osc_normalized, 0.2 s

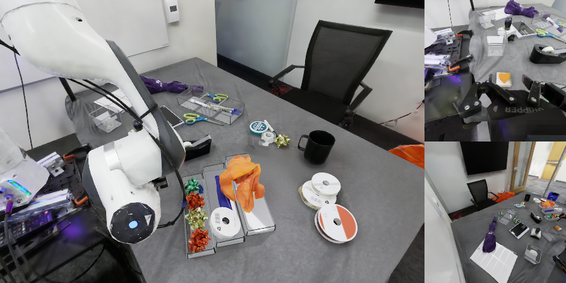R 305 -241 72, 17 75 -64, 97 -23 -1, 82. Camera 262 -714 603, 41 62 -67, 81 -59 -5

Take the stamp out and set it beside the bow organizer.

[-0.013, -0.029, -0.015, 0.012, -0.008, -0.002, -0.85]
